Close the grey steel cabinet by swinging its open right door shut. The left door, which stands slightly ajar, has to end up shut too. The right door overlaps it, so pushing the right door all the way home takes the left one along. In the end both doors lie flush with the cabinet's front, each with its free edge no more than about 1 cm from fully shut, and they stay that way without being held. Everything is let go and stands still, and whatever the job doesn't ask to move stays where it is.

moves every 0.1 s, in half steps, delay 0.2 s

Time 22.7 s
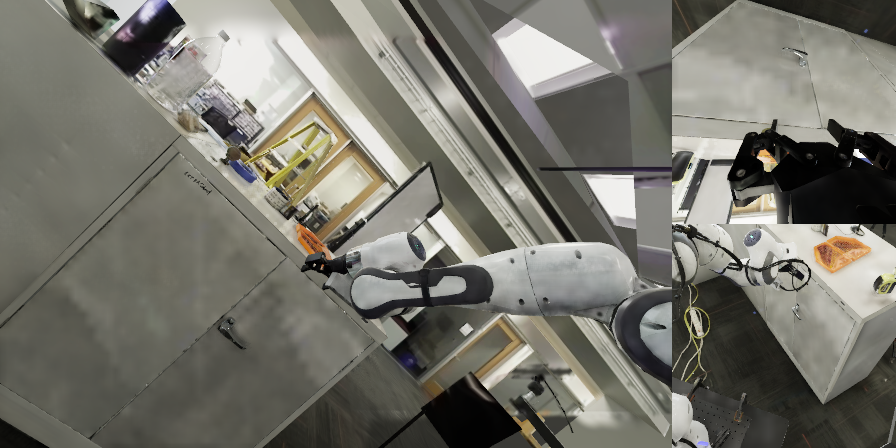C503 R527549447478579557407501464088e599447329

done
